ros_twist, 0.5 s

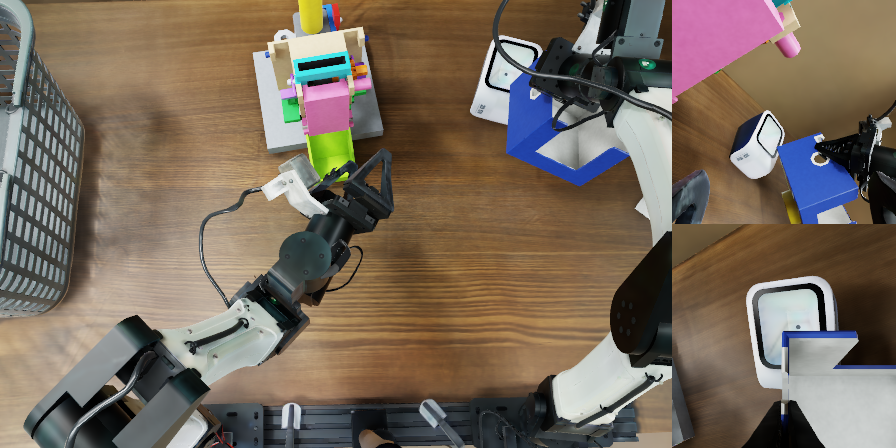R 489 -272 172, 58 12 -80, -28 -90 -34, 3. L 336 -1 204, 89 -45 -5, -19 -47 86, 80. Camera 44 41 903, 29 0 -96, -2 -100 0

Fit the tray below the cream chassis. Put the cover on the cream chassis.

right_twist: {linear: {x: -0.041, y: 0.086, z: 0.064}, angular: {x: 0.30, y: 0.01, z: 0.21}}
right_gripper: {position: 0.000}
left_twist: {linear: {x: -0.035, y: -0.006, z: 0.044}, angular: {x: -0.30, y: 0.04, z: -0.21}}
left_gripper: {position: 0.080}
